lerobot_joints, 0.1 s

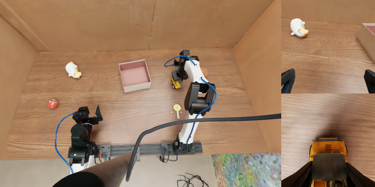R joints -6 125 102 -61 1 -14, 445 -298 63, 10 -2 -100, 15 -99 3, 41. L joints -2 0 6 -22 -5 -5, 227 255 150, 96 5 -29, 7 -100 6, 93. Camera 5 -16 893, 38 -3 -92, -4 -100 1
{"right_j1.pos": -5.7, "right_j2.pos": 125.1, "right_j3.pos": 101.8, "right_j4.pos": -61.3, "right_j5.pos": 0.5, "right_j6.pos": -14.0, "right_grip.pos": 45, "left_j1.pos": -2.0, "left_j2.pos": 0.2, "left_j3.pos": 6.2, "left_j4.pos": -22.3, "left_j5.pos": -5.2, "left_j6.pos": -4.7, "left_grip.pos": 100}

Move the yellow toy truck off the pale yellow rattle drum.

{"right_j1.pos": -5.2, "right_j2.pos": 125.1, "right_j3.pos": 101.7, "right_j4.pos": -58.9, "right_j5.pos": -1.9, "right_j6.pos": -13.2, "right_grip.pos": 28, "left_j1.pos": -2.0, "left_j2.pos": 0.2, "left_j3.pos": 6.2, "left_j4.pos": -22.3, "left_j5.pos": -5.2, "left_j6.pos": -4.7, "left_grip.pos": 100}
